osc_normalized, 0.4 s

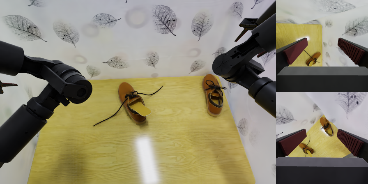R 481 -398 406, 29 1 -96, -65 -73 -20, 86. L 415 430 397, 53 -2 -85, 85 -1 53, 86. Camera -5 27 892, 54 -2 -84, -5 -100 0

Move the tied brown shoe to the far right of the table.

[-0.019, 0.030, -0.264, -0.046, 0.102, 0.178, 0.03, 0.000, 0.000, 0.000, 0.000, 0.000, 0.000, -1.00]
